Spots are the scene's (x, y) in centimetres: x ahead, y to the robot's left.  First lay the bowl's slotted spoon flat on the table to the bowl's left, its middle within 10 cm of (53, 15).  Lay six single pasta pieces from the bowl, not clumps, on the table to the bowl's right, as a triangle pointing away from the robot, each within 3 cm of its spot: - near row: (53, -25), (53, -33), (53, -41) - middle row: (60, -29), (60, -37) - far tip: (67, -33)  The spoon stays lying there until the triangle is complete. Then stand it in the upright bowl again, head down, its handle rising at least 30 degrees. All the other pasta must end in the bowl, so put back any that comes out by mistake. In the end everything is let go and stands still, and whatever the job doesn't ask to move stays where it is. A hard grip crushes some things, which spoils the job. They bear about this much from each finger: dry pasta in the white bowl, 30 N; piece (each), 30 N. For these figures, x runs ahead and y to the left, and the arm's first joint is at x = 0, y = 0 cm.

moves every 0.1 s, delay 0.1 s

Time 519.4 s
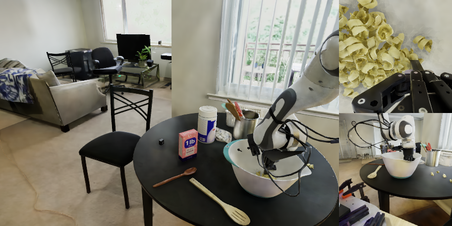C524 R610665442503600504515495599000e608514362

R499511493
R499511493
R499511493
R499511493
R499511493
R499504497498500500524
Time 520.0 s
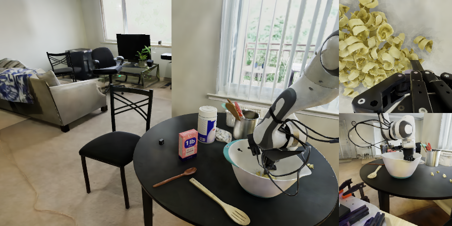C524 R610665441503600504515496599000e608514362

R500497500498500500524
R499488502498499500522
R497479504498499500513
R497479505498491500505
R497481508500484500500
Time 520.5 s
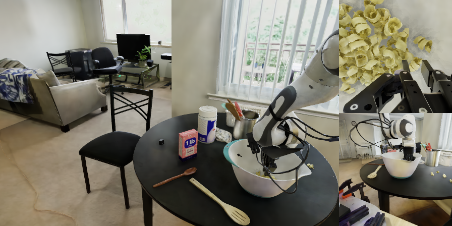C524 R609663441503600500512500599024e608514362

R499483511501478500500
R501486512502476500500
R503487513502474499500
R503487514502474499500
R503487515502473499500
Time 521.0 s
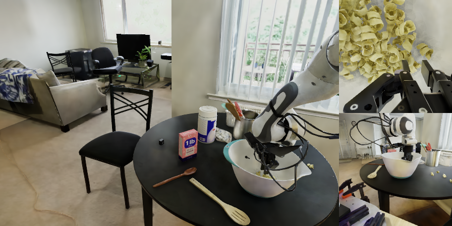C524 R607661441501600499483501599024e610513361

R503487516502473499500
R503487516502473499500
R503488516502473499500
R503488516502473499500
R503489516502473498500
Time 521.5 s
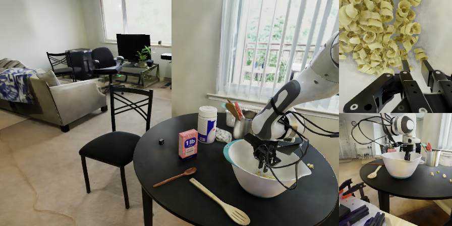C524 R606660443499600498451501587024e612513361

R503490516502473498500
R503490516503473498500
R503491516503474499500
R504492516503474499500
R505493516502478499500
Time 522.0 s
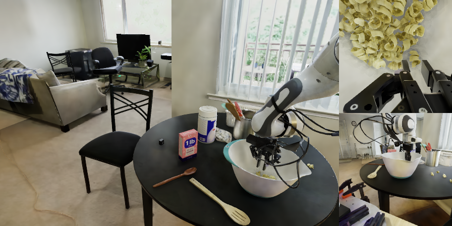C524 R604658444498600498425500567024e614513361

R506493515502482498500
R506494515502488498500
R506495514503493498500
R506496514503496498500
R506497513503498498500
